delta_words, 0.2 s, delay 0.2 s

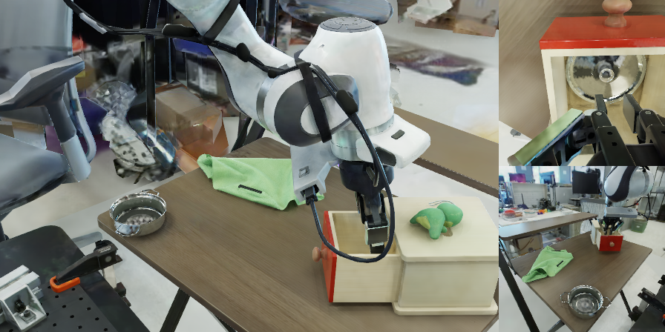R 188 573 743, 19 98 0, 0 0 100, 25. Camera 649, 0 51 86, 100 0 0

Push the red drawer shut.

R left 62 up 65 near 1 tipright 4 close 25
